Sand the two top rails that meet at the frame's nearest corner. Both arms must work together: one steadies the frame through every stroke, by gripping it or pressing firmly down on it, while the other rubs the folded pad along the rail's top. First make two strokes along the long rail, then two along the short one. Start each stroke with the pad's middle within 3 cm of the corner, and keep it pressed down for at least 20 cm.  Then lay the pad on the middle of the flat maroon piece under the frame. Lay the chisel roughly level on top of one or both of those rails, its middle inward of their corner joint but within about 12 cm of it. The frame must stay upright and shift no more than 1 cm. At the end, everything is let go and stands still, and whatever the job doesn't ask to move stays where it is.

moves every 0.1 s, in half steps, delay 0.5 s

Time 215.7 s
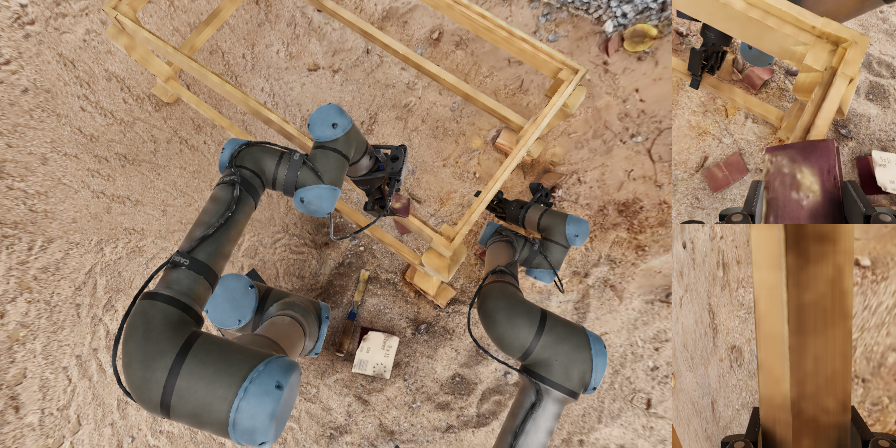C573 R605861379443564551554576465053 L531772342545587483478492403056

L563474451514482499490
L560474451512482495490
L553474453509484492490
L546476458508486491490
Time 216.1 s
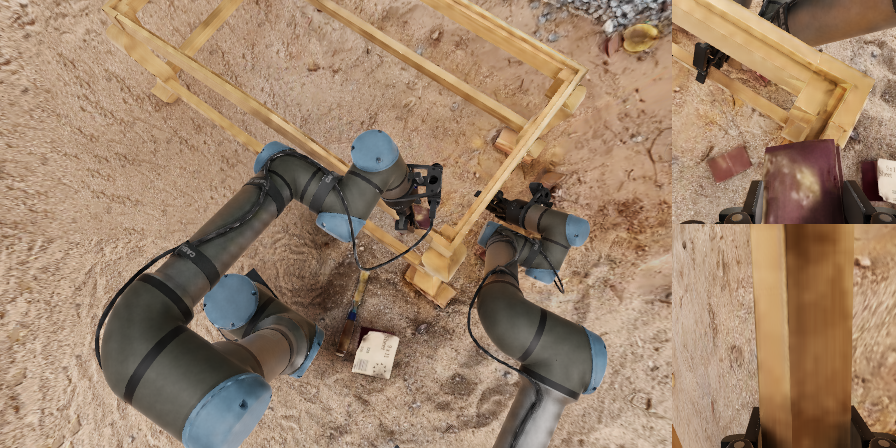C573 R605861379443564551554576465053 L543770335537593494489498401056

L537478463507488492490
L528484471505490494490
L517490483503494497490
L508494494
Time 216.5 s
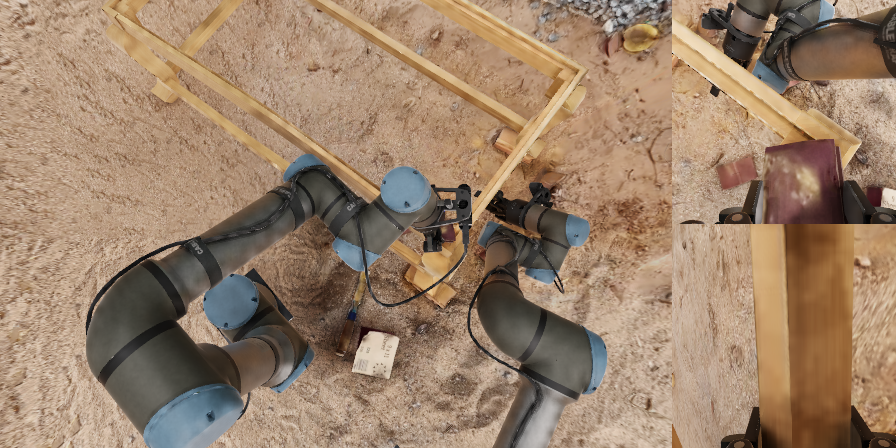C573 R605861379443564551554576465053 L554766326538592506500507400056

hold
hold
hold
hold
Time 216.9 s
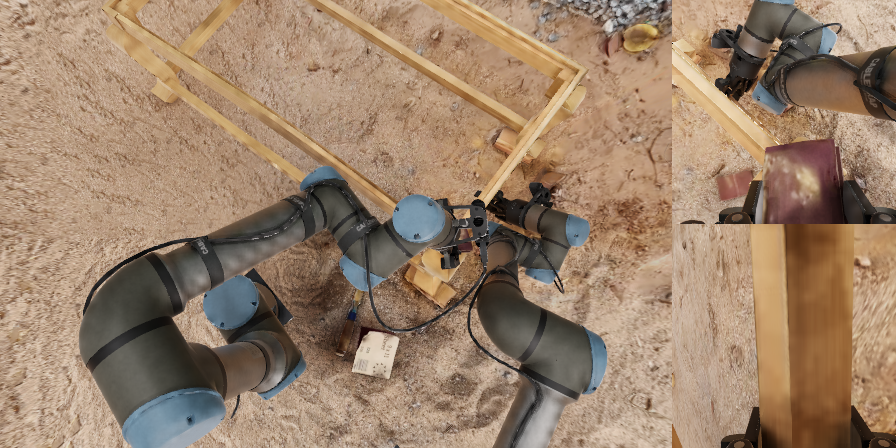C573 R605861379443564551554576465053 L561762319542590513508511401056

L502512501498484499490
L502524501498468499490
L502534501497456497490
L499534502496458499490
L500534503496458499490
L500534503497458500490
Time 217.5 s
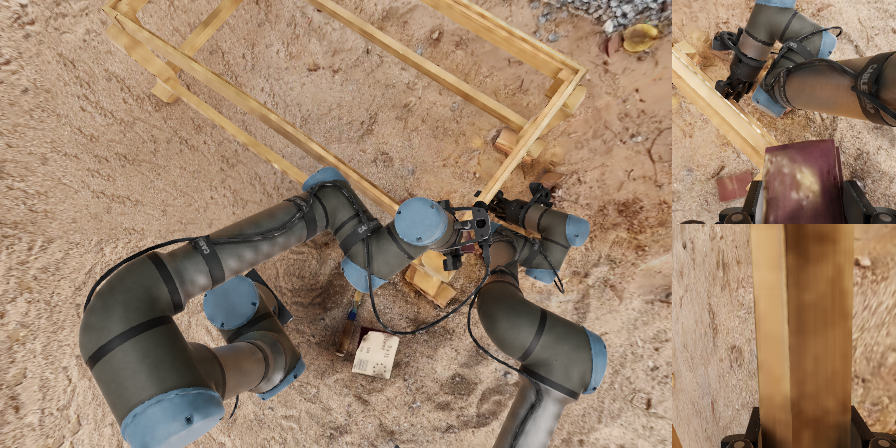C573 R605861379443564551554576465053 L562762319542590514509511401056

L502534501498456499490
L500534500497456497490
L500526500497472497490
L500518500497490500490
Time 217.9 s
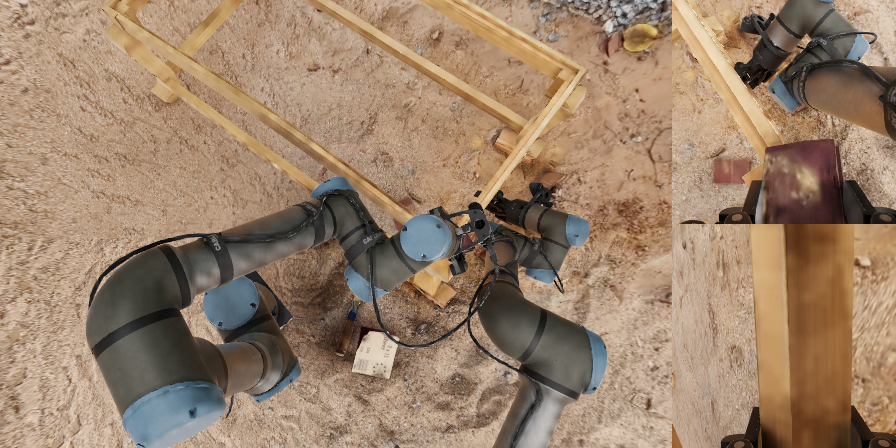C573 R605861379443564551554576465053 L562767319538590522534509406056

L502510504
L505508507499500504490
L508506512
L510504516498500506490
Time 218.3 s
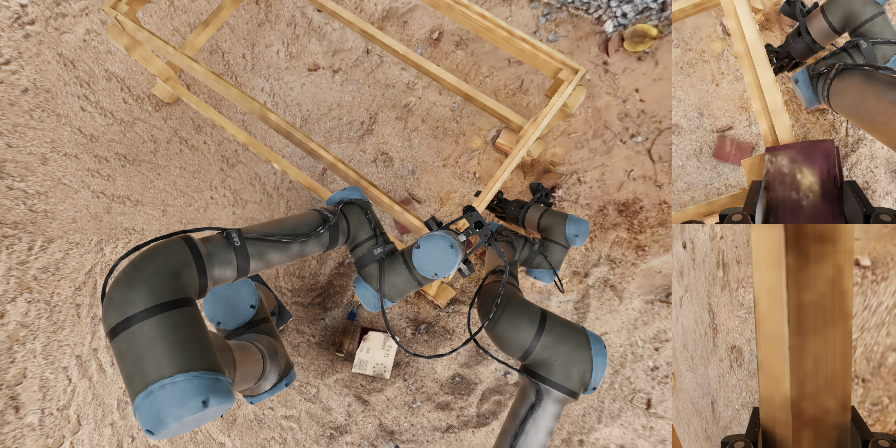C573 R605861379443564551554576465053 L562772320532590530558507419056

L513506519496500505490
L516506521496500505490
L517506523496498505490
L516502524496500505490
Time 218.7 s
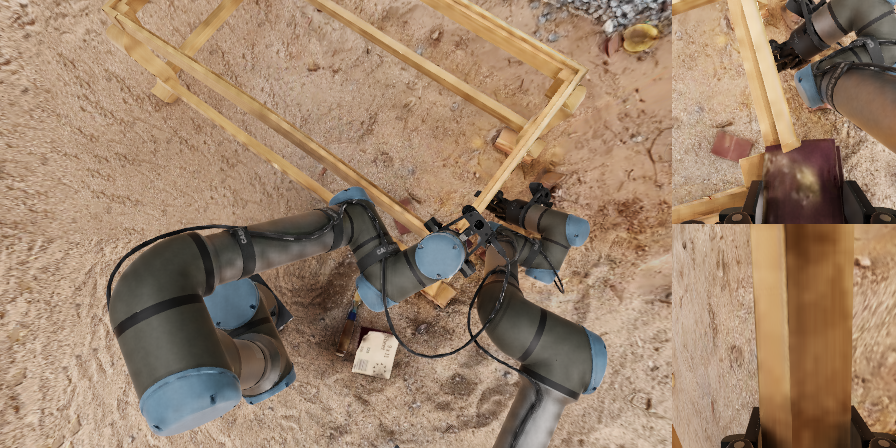C573 R605861379443564551554576465053 L563774320531590530559506420056

L518502526496500505490
L518502526496500505490
L518502526
L516502524496500505490
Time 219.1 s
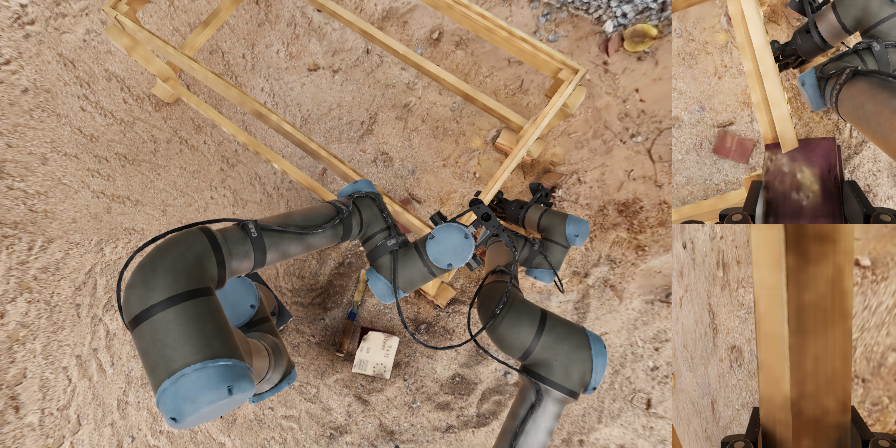C573 R605861379443564551554576465053 L566774324529591529559507420056

L516502524
L518502526498500506490
L518502526
L518502526498498506490
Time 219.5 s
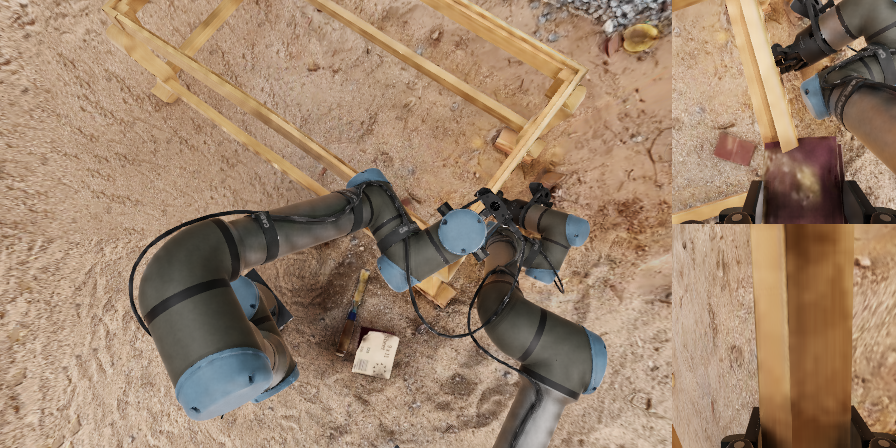C573 R605861379443564551554576465053 L569774328526593527559506420056

L518502526
L518502526496498505490
L518502526
L518502526496500505490
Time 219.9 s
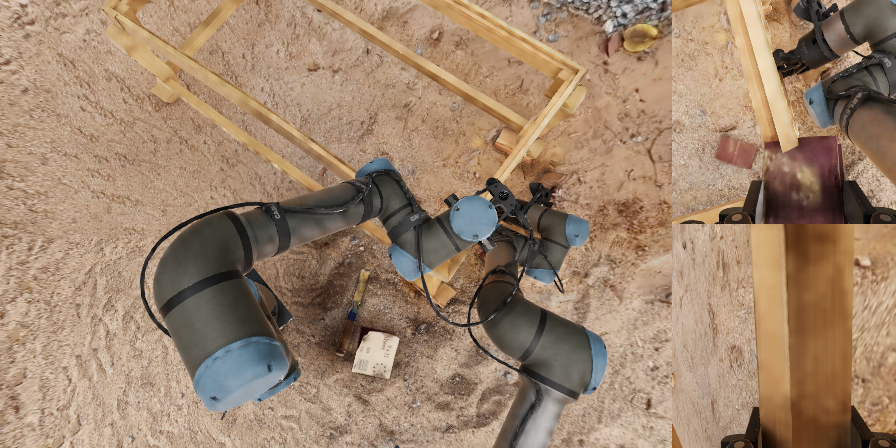C573 R605861379443564551554576465053 L572774332524594525559506419056

L518502526
L518502526496500505490
L516502524
L519502524496500505490
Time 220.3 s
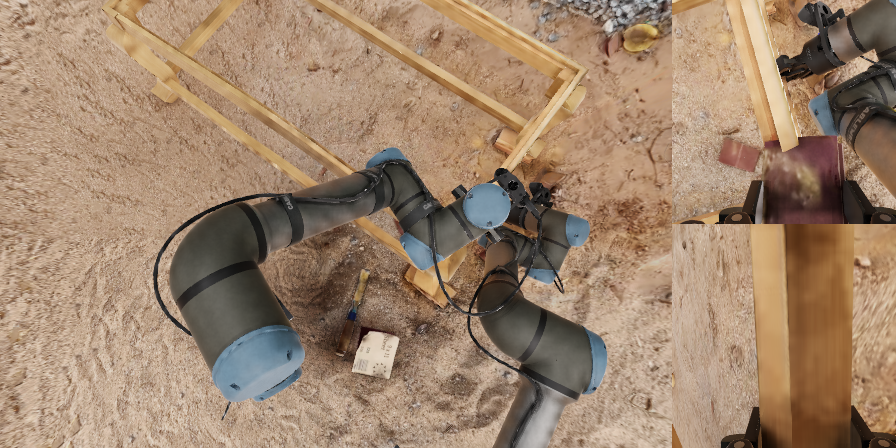C573 R605861379443564551554576465053 L576773337522595524560507420056

L519502524
L518502526496500505490
L516502524496500505490
L518502526496500505490
